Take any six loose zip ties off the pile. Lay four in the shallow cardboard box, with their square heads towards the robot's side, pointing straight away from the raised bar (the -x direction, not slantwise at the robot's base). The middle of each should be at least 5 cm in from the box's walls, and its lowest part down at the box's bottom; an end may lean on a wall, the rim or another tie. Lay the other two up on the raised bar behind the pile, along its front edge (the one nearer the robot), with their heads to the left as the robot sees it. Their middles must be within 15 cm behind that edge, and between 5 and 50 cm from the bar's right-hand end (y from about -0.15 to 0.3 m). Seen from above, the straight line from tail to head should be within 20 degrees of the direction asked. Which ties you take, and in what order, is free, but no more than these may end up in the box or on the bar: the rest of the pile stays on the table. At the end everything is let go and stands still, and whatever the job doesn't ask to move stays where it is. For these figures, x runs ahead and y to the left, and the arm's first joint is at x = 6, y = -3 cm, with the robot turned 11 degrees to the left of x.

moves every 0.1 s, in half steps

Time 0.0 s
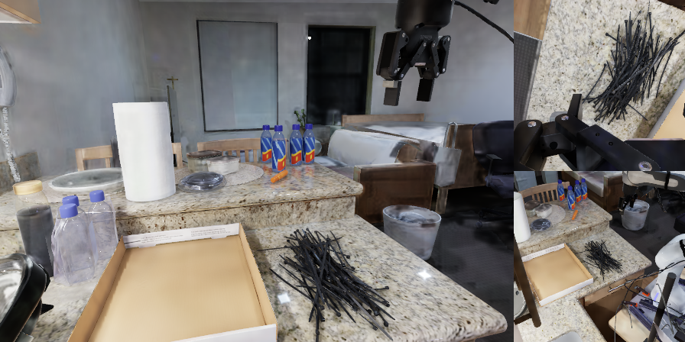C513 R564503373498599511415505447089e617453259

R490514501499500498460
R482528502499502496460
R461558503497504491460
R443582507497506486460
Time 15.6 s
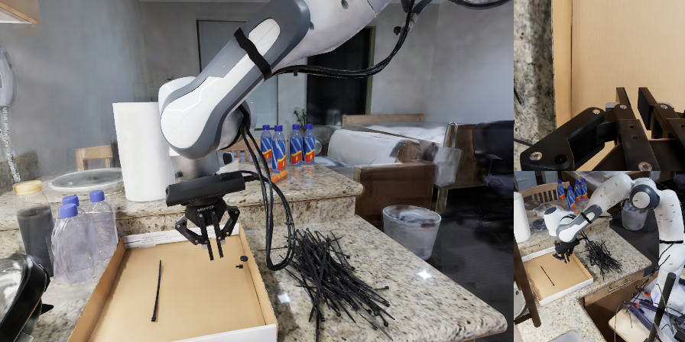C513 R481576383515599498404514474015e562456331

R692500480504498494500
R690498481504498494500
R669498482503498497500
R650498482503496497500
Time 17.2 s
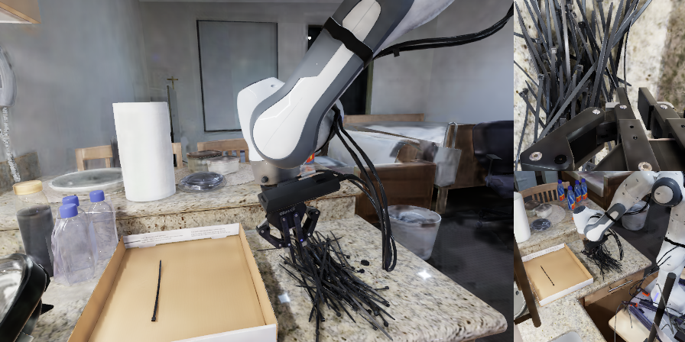C513 R520577381522598502406521473015e579444316

R497500497
R495502498
R495502498
R495502498
R496502499
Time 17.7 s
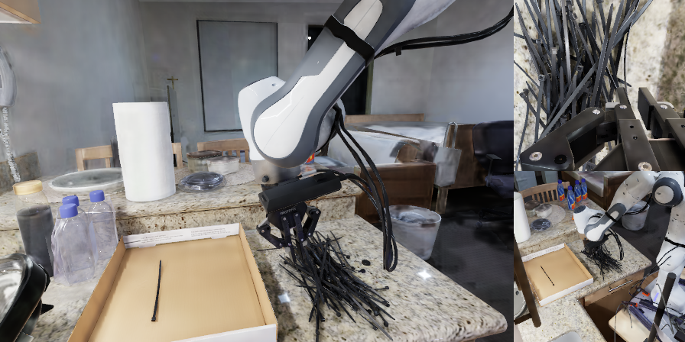C513 R520576381521598502406521473015e579444315

R496502499
R496502501
R496502501
R496502501
R496502501
R496502501
R496502501
R496502501
R496502501
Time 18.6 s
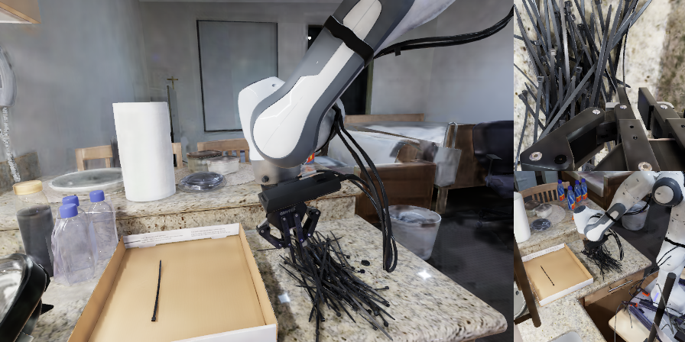C513 R520577381521598501406520473015e579444315

hold
hold
hold
hold
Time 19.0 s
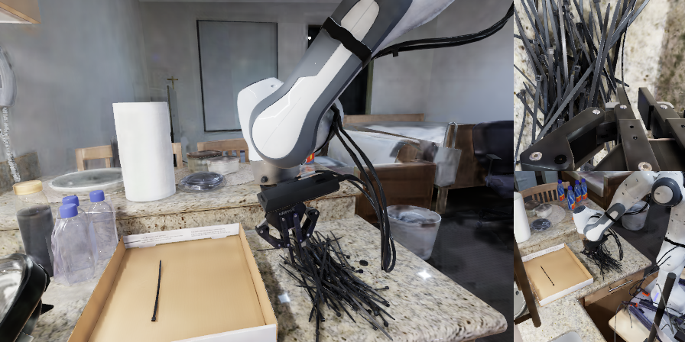C513 R519577381521598501406520473015e579445316

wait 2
R504510494
R506520487
R510538480
R514554472
R517562469
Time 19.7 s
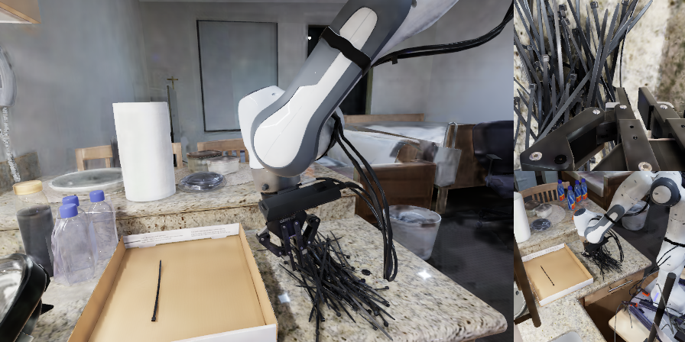C513 R520582379521598499406520472015e578445317

R519558470
R517544477
R519534489508500497500
R520528497508500497500
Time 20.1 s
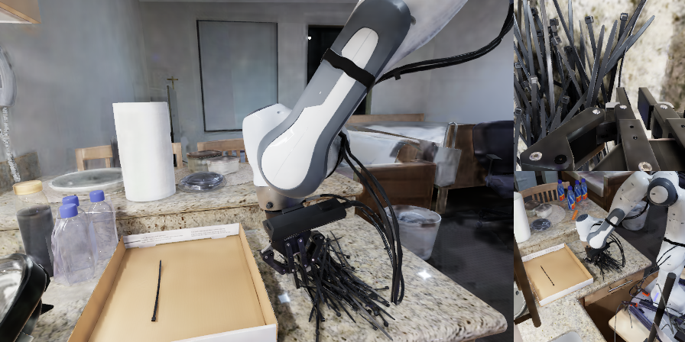C513 R521588376521598498406519472015e576446320

R522524501508500497500
R522524503506500498500
R521518505506502498500
R519518506506502500500
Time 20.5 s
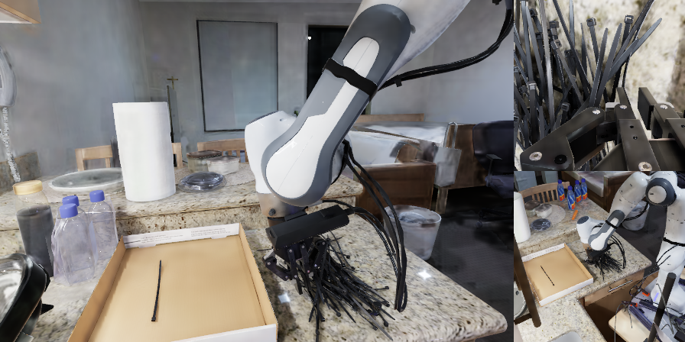C513 R522591375521598498406520472015e575447321

R519518506508502499500
R516516505508502499500
R518516502508502497500
R516514503506502498500
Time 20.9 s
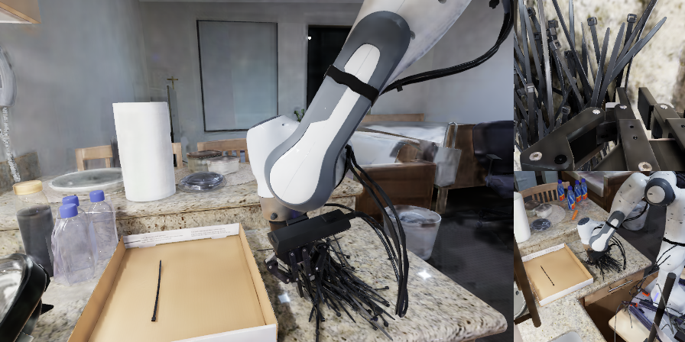C513 R523593376521598499406520472015e575447322

R514512504506502498500
R514508504506500500500
R512506504506500500500
R512504504506500500500
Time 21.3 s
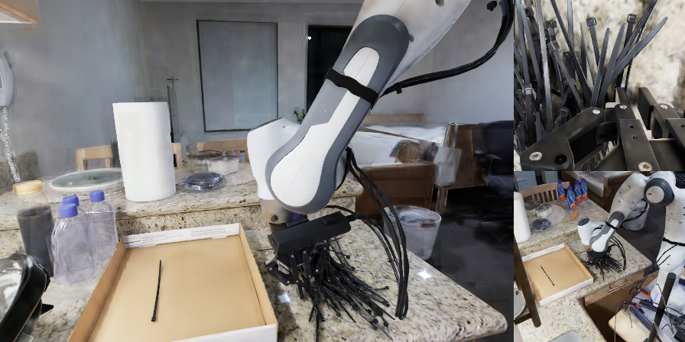C513 R523594376521598499406520472015e575447322

R514504504506500498500
R513502502
R509500501
R504498501
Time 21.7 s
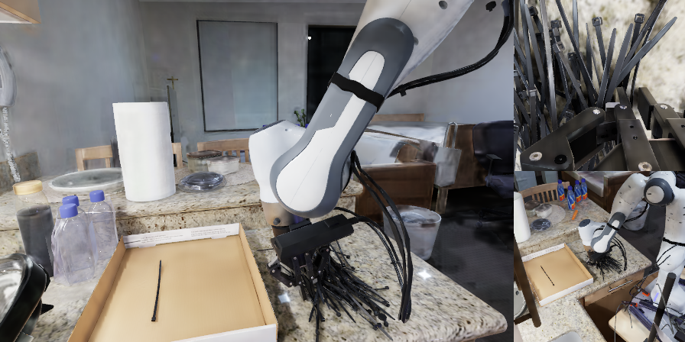C513 R525595376522598501406521472015e575447323

R503496501
R503496501
R502496499
R502496499
R502496499
R502496499
hold
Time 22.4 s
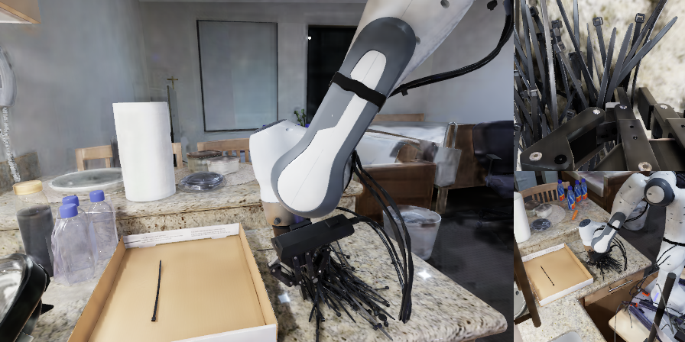C513 R525594376521598501406521472015e575447322

hold
hold
hold
hold
R500500500500500500486
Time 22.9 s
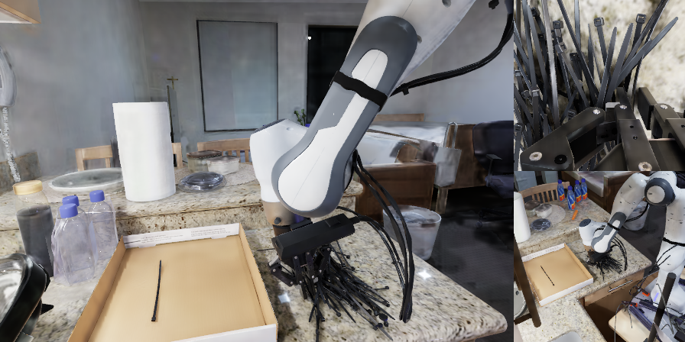C513 R525594376521598501406521472013e575447322

R500500500500500500486
R500500500500500500489
hold
hold
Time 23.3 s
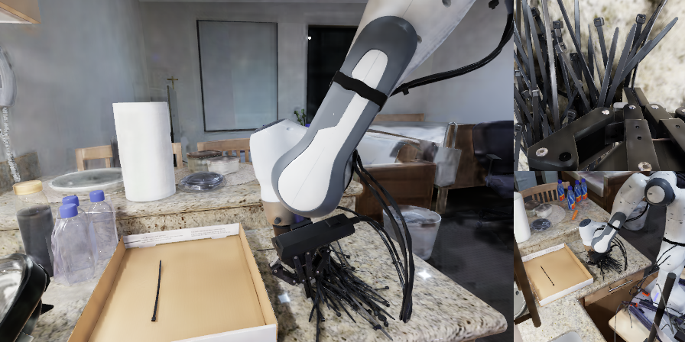C513 R525594376521598502406521472003e575447322

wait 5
R491494499
R484488497
R473470495
R463454492
R465428491
R471408489
